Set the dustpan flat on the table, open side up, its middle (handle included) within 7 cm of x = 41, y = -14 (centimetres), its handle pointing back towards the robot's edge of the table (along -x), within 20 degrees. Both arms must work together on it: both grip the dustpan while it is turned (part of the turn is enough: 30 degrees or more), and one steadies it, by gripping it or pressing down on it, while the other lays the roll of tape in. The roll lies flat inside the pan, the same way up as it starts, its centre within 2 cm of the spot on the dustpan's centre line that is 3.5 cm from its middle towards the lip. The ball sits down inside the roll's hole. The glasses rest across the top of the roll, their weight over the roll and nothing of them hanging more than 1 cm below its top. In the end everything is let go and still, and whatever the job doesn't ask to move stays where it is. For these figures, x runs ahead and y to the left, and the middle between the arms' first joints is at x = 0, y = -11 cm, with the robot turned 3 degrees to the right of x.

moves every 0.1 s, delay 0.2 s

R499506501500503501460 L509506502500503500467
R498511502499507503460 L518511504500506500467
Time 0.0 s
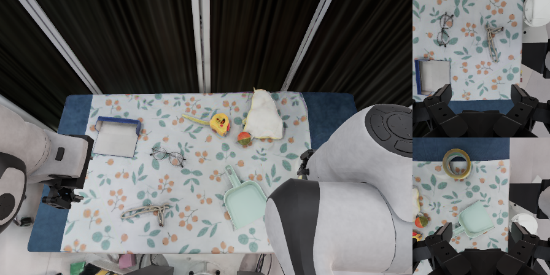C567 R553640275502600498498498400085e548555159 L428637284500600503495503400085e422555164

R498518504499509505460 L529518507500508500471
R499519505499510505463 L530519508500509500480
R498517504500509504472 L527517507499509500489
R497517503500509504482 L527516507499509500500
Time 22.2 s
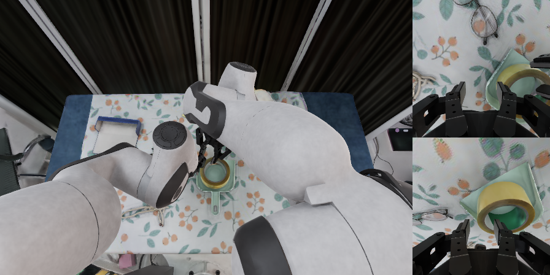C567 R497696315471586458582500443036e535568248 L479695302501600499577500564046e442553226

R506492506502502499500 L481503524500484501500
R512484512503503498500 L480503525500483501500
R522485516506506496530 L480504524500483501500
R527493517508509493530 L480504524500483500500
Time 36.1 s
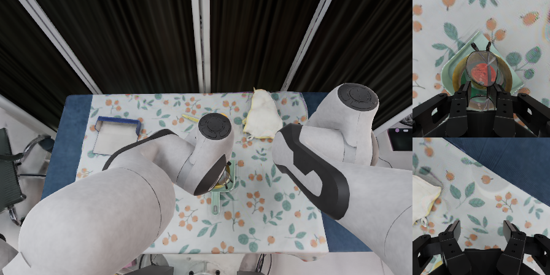C567 R568679311500600500550500414062e553549215 L503698305500600499567501575029e455559232

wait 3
L499503501
L498506501
L498507501
L499505501
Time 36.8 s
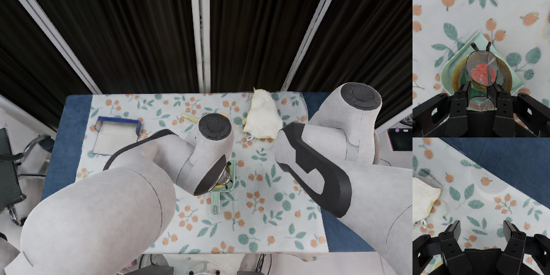C567 R569679311500600500550500414062e553549215 L503699306499600500566501575029e455559232

L499501501500501500519
L500500500500501500519
L500499500500500500519
L500499500500500500511
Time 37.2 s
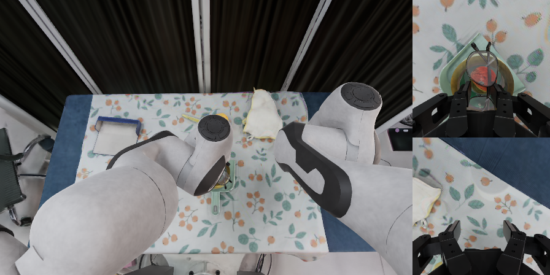C567 R569679311500600500550500414062e553549215 L503700306499600500567500574037e456560233

L500493500
L500487499
L499475499
L498469499
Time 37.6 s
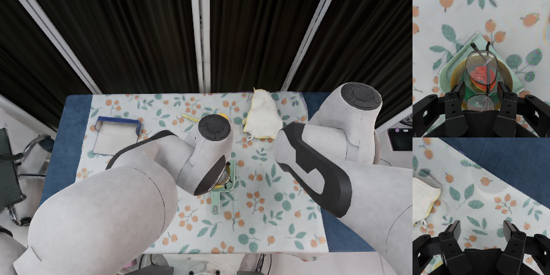C567 R569679311500600500550500414062e553549215 L503698306500600500567500574048e454559231

L498460499
L499455498
L499461499500500501527
L499472499500500501527
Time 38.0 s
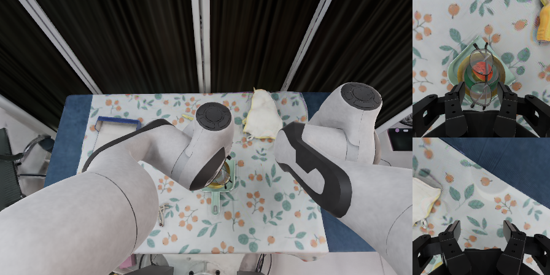C567 R569679311500600500550500414062e553549215 L503682306500600500567500574048e448555226

L499490499500500500524
L500498499500500500515
L499501499500500500506
hold
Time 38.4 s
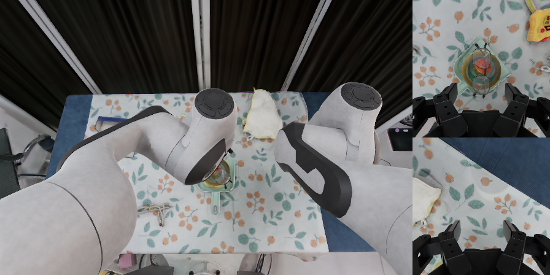C567 R569679311500600500550500414062e553549215 L503675306499600500567500574075e444552223

hold
hold
hold
hold
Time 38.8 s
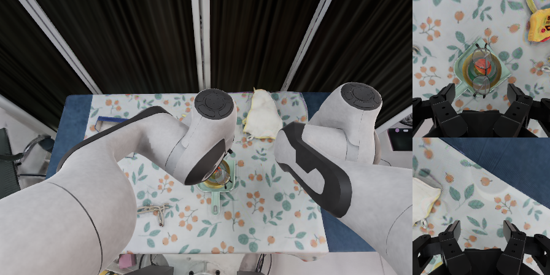C567 R569679311500600500550500414062e553549215 L503675306499600500567500574075e444552223

hold
hold
hold
hold
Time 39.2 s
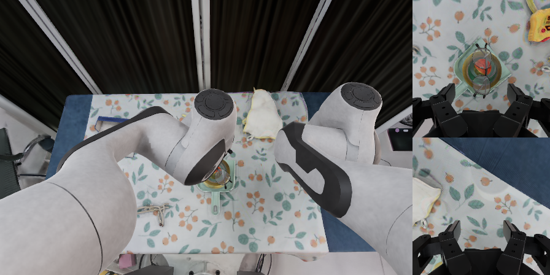C567 R569679311500600500550500414062e553549215 L503675306499600500567500574075e444552223

hold
hold
hold
hold
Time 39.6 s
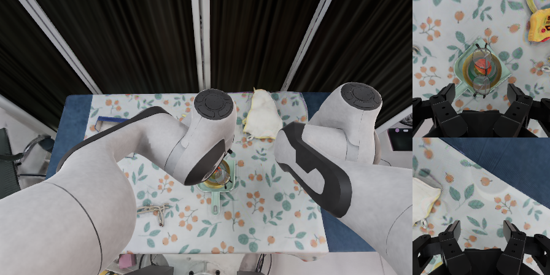C567 R569679311500600500550500414062e553549215 L503675306499600500567500574075e444552222

done
